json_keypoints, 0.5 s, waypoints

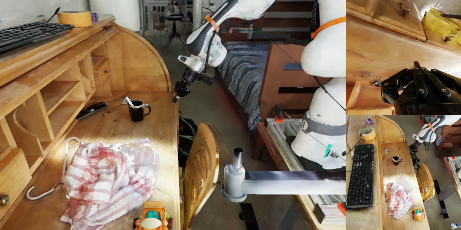R 507 -323 75, 50 24 -83, -40 92 2, 0. Camera 469 652 532, 4 -87 -48, -100 -5 0
{"arm": {"points": [446.8, -351.2, 175.3, 510.7, -332.0, 75.0, 502.8, -313.7, 75.5]}}

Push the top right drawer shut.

{"arm": {"points": [400.5, -348.7, 130.8, 461.0, -342.7, 26.8, 456.5, -322.4, 27.5]}}
